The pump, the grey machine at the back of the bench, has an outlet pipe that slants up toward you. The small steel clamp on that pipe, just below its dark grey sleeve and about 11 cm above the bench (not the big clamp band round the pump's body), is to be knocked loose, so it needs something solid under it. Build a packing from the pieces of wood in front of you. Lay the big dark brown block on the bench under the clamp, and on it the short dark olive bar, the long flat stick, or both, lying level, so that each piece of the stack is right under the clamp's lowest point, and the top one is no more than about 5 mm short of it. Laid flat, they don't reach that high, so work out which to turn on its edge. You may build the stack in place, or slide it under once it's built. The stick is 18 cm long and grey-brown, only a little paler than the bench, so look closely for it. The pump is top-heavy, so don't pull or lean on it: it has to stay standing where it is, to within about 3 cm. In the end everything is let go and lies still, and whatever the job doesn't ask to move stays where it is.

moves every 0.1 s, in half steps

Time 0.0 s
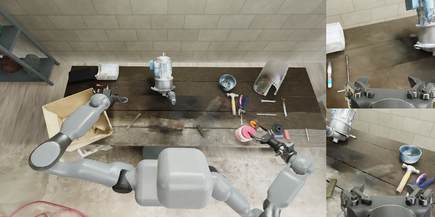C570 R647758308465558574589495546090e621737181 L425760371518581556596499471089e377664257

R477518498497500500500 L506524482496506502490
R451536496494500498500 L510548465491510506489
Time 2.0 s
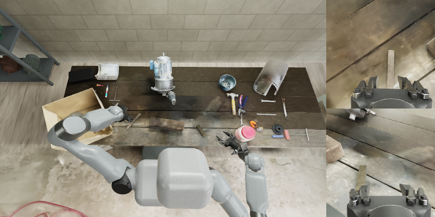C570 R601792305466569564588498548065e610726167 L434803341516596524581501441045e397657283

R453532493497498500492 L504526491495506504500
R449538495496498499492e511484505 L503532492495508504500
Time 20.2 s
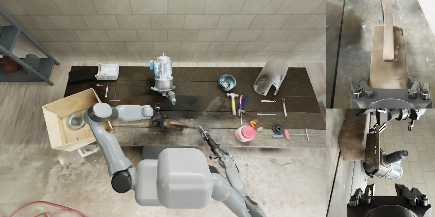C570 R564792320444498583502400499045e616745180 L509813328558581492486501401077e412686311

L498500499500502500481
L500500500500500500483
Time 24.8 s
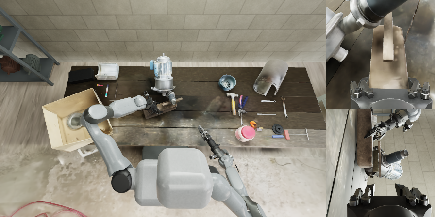C570 R564792320444498583502400499045e616745180 L495812364554582520534500406076e406690309

L499506504
L499506504
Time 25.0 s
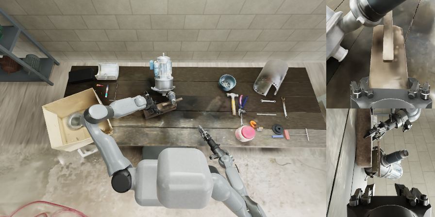C570 R564792320444498583502400499045e616745180 L495812364554582519534500406076e406690309

L499504504
hold
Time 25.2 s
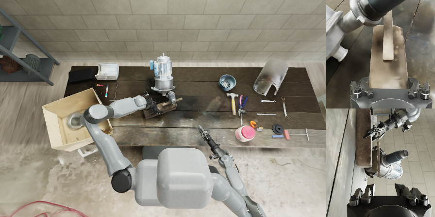C570 R564792320444498583502400499045e616745180 L495813364554582520534500406076e406691309

hold
hold
hold
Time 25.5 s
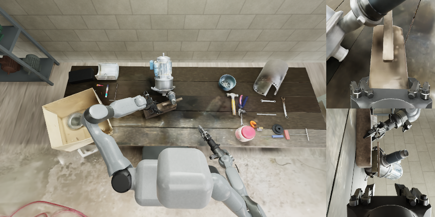C570 R564792320444498583502400499045e616745180 L495813365554582520534500406076e407691309

hold
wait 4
L500502500500498500514
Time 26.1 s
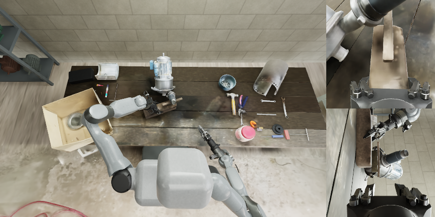C570 R564792320444498583502400499045e616745180 L495813365554582520534500406076e407691309

L500502500500498500506
hold
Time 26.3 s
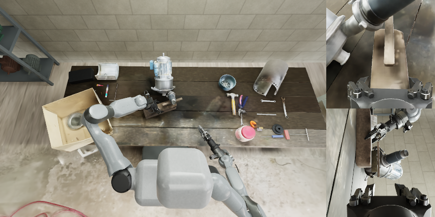C570 R564792320444498583502400499045e616745180 L496811366555581521534501406083e407691309

L491510491
L493510493
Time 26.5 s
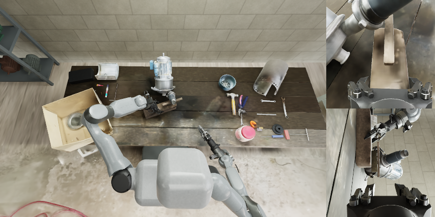C570 R564792320444498583502400499045e616745180 L496812366555581521534501406082e407691309

L495508494
L494504505
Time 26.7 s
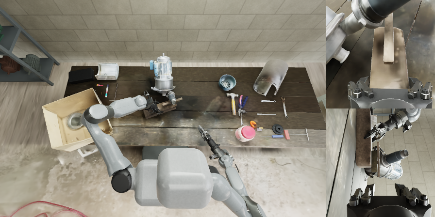C570 R564792320444498583502400499045e616745180 L495812365555581520534501406082e407691309

L492504511
L493502513
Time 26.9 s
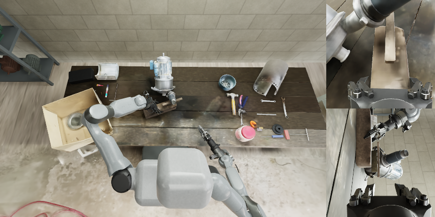C570 R564792320444498583502400499045e616745180 L495812366555581520534500406082e407691309

L494500515
L493500520
